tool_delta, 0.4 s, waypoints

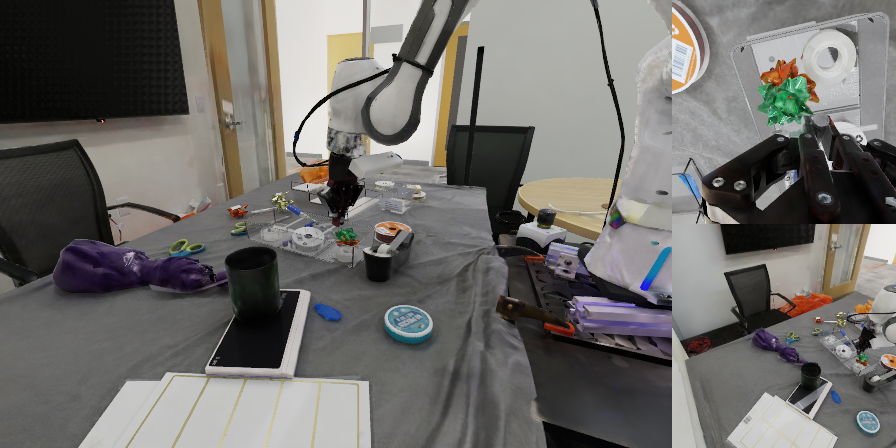R 4 268 705, -10 99 12, -71 1 -70, 13. Camera 354, 0 37 93, 100 1 0

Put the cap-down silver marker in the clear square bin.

R509483398499505500487
